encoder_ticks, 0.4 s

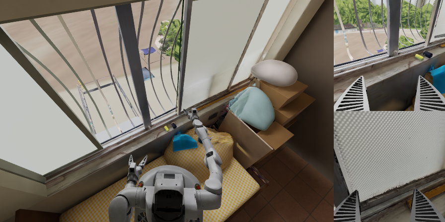R joints -4 -23 -37 -57 43 -21 -7, 889 -207 514, 92 12 -37, 14 -99 1, 118. L joints 128 -4 -7 -163 -6 18 -5, 336 258 536, 92 1 -38, 1 -100 1, 119. Camera -104 -6 1675, 64 3 -77, 4 -100 -1
2000,1781,1624,1400,2540,1810,1969,118,3504,2008,1963,191,1984,2250,1993,119

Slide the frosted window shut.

2022,1816,1609,1449,2528,1840,1983,120,3504,2008,1963,191,1984,2250,1993,119
